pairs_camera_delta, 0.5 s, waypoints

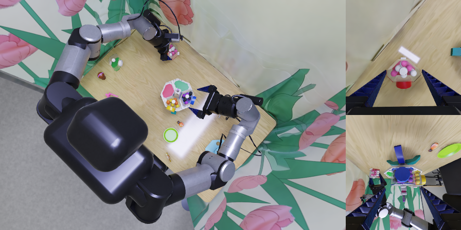R 108 -78 1090, -66 -21 72, -42 90 -12, 100. L -8 -363 1244, 50 14 86, -6 99 -13, 102. Camera 1235, 0 -13 -99

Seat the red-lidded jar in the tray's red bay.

R: position x=+1 y=+0 z=+0 rotation rx=-0.1 ry=+0.0 rz=+0.1 grip=-2 | L: position x=+2 y=-1 z=+3 rotation rx=+0.0 ry=+0.1 rz=-0.3 grip=-3
